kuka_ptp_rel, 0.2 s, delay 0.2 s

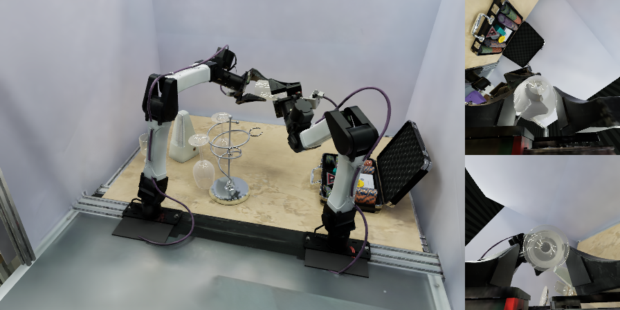R joints 36 88 44 68 14 67, 379 -40 341, 87 33 38, 44 -13 -89, 88. L joints -20 106 103 -33 47 -101, 399 -2 325, 26 -87 -41, 69 -13 71, 66. Camera -829 -173 859, 81 19 -55, 23 -97 0

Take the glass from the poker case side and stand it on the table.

R: PTP_REL {A1 0.69, A2 -2.01, A3 -2.49, A4 0.03, A5 -0.11, A6 -0.25}
L: PTP_REL {A1 1.91, A2 0.60, A3 -0.03, A4 -1.51, A5 -2.04, A6 6.75}
L: GRIP(53.4)
